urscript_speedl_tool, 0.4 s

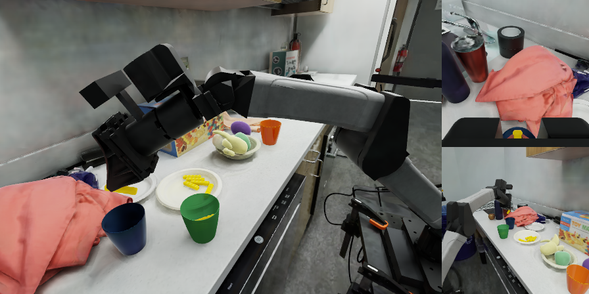R -195 220 306, -88 46 -5, -6 -1 100, 9. Camera 374, -2 45 89, 100 5 0

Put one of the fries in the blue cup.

speedl(in_tool([0.002, 0.000, -0.002, -0.01, 0.00, 0.00]), a=5)
rq_move(255)
